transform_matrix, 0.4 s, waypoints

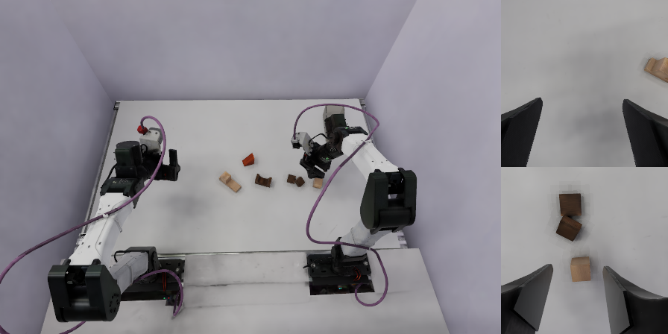R 321 -246 102, 18 43 -88, 93 -38 1, 56. L 310 263 168, 78 -25 -57, -25 -96 8, 91. Camera -166 18 952, 51 -4 -86, -4 -100 3
right matrix: 0.329 0.927 0.181 0.321 0.820 -0.375 0.431 -0.246 0.468 0.006 -0.884 0.102; gripper: 0.056
left matrix: 0.572 -0.250 0.781 0.310 -0.081 -0.965 -0.250 0.263 0.816 0.080 -0.572 0.168; gripper: 0.091

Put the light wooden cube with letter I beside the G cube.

right matrix: 0.237 0.965 0.114 0.307 0.838 -0.262 0.478 -0.282 0.492 -0.018 -0.871 0.062
left matrix: 0.572 -0.250 0.781 0.310 -0.080 -0.965 -0.250 0.263 0.816 0.080 -0.572 0.168
